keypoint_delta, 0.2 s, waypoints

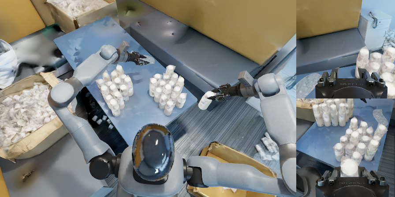R 344 830 462, -53 80 28, 47 0 88, 40. L 2 917 778, 72 60 36, 45 0 -89, 48. Camera 1170, 1 88 47, 100 -1 0

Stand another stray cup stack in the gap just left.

R509499498507500514493500487 L534504504497504500503504493
